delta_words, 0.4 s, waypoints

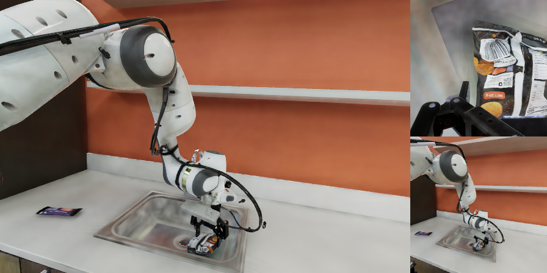R 37 504 676, -1 100 1, -85 -2 53, 87. Camera 436, 1 16 99, 100 -5 0

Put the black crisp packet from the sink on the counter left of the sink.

R down 13 tipaway 0
